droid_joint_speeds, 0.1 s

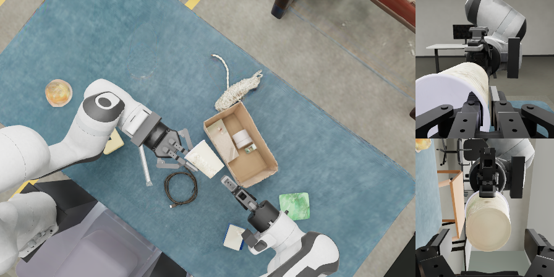R joints 19 16 -41 -130 82 71 80, 488 -155 301, 7 100 0, 0 0 100, 68. L joints -15 7 6 -138 -99 96 100, 467 -62 301, 4 -100 -1, -100 -4 0, 7. Camera 489 -91 1307, 5 4 -100, 64 -77 0

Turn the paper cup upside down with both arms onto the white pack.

[0.03, -0.04, 0.02, -0.03, 0.01, 0.07, 0.00, 0.20, 0.00, 0.00, 0.00, 0.00, 0.00, 0.00, 0.00, 0.92]
